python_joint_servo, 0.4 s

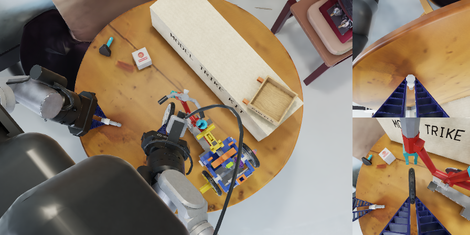R joints -38 -17 88 -84 12 42 -3, 259 106 123, 47 51 -72, 51 -82 -25, 12. L joints 12 38 -31 -74 71 22 -12, 145 259 15, 25 -29 -92, 84 53 6, 16. Camera 166 -33 1312, 11 12 -99, 74 -67 0
right.servo_j([-0.658, -0.302, 1.543, -1.458, 0.212, 0.727, -0.051])
right.gripper.move(0.012)
left.servo_j([0.208, 0.660, -0.545, -1.291, 1.240, 0.385, -0.215])
left.gripper.move(0.016)

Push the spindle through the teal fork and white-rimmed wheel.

right.servo_j([-0.628, -0.283, 1.529, -1.428, 0.294, 0.720, -0.015])
right.gripper.move(0.000)
left.servo_j([0.210, 0.661, -0.545, -1.291, 1.244, 0.385, -0.213])
left.gripper.move(0.000)
